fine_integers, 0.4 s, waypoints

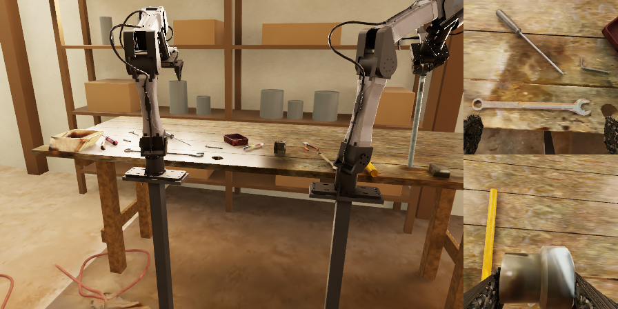R 292 -548 352, 70 -1 -72, 5 -100 7, 45. L 275 363 308, 46 1 -89, 4 -100 0, 94. Camera -982 -178 435, 93 21 -32, 22 -98 0
29207,-54779,35237,28718,1144,11651,4474,27480,36330,30768,-30462,-620,-7464,9400

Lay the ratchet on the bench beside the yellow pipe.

28597,-53136,34932,29533,989,11787,0,27478,36328,30779,-30460,-618,-7469,9400
